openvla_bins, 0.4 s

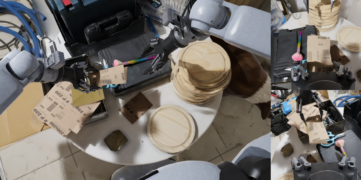R 28 -92 858, -59 38 71, -2 -89 46, 80. L -137 -40 898, 65 9 76, 24 92 -32, 72. Camera 1021, 0 -33 -94

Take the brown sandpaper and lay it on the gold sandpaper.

129 134 128 114 144 149 216 95 144 139 128 128 128 86
